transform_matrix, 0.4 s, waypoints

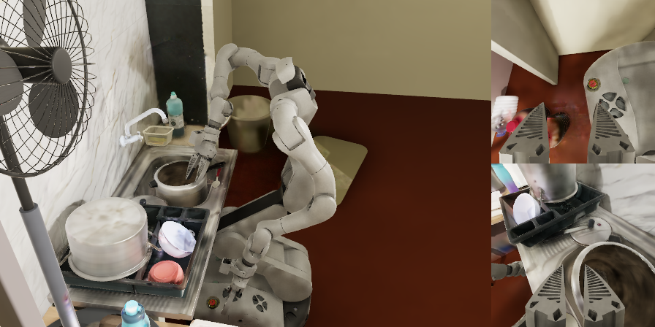R 229 18 93, 36 46 -81, 74 -68 -5, 48. L 74 326 -334, 37 10 -92, -14 -98 -17, 119. Base. Camera -32 1521 1206, 2 -83 -56, -100 -2 0
right matrix: 0.572 0.736 0.363 0.229 0.576 -0.675 0.460 0.018 0.583 -0.054 -0.810 0.093; gripper: 0.048
left matrix: 0.918 -0.143 0.369 0.074 -0.194 -0.976 0.103 0.326 0.345 -0.166 -0.924 -0.334; gripper: 0.119
base: 0.000 0.000 0.000

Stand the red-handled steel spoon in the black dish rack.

right matrix: 0.362 0.928 0.092 0.214 0.693 -0.333 0.639 -0.029 0.624 -0.168 -0.763 0.106; gripper: 0.047
left matrix: 0.918 -0.143 0.370 0.075 -0.193 -0.976 0.102 0.326 0.347 -0.165 -0.923 -0.334
